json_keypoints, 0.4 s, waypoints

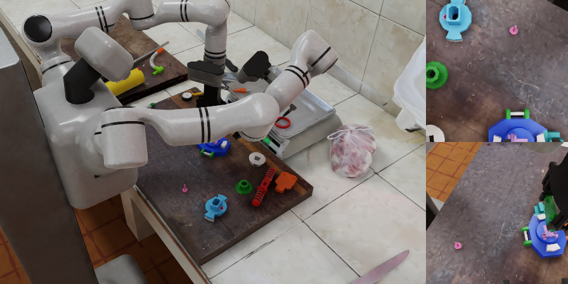R 359 -147 226, -21 45 -87, 91 43 0, 58. L 349 -13 170, -10 -6 -99, -50 87 0, 50. Camera -221 -833 1010, 42 60 -68, 82 -58 0
{"right": {"points": [384.7, -201.2, 330.3, 323.8, -163.6, 226.4, 394.5, -130.4, 226.3]}, "left": {"points": [360.9, -5.3, 289.0, 331.2, 17.6, 169.8, 366.0, -42.7, 169.9]}}

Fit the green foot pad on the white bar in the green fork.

{"right": {"points": [384.7, -201.2, 330.3, 323.6, -163.7, 226.4, 394.8, -130.3, 226.3]}, "left": {"points": [347.5, -13.4, 242.7, 306.6, -3.4, 126.9, 334.0, -52.2, 126.6]}}
